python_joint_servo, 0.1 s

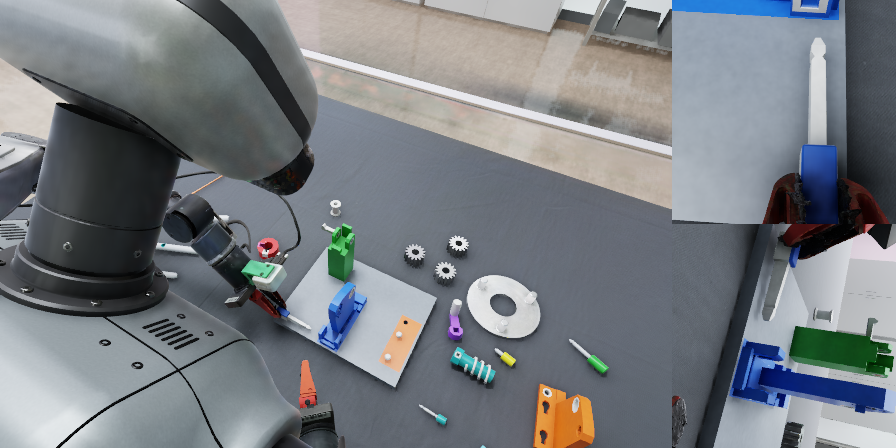R joints -47 134 -35 -152 -57 -25, 164 -64 82, 72 62 -30, 22 20 95, 79. L joints -2 131 -50 34 40 7, 266 79 33, 1 -70 -72, -100 -4 2, 11. Camera 4 -197 696, 57 33 -76, 50 -87 0
right.servo_j([-0.822, 2.337, -0.605, -2.649, -0.988, -0.439])
right.gripper.move(0.079)
left.servo_j([-0.031, 2.282, -0.874, 0.599, 0.702, 0.131])
left.gripper.move(0.011)

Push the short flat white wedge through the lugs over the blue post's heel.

right.gripper.move(0.078)
left.servo_j([-0.032, 2.323, -0.879, 0.641, 0.720, 0.090])
left.gripper.move(0.000)
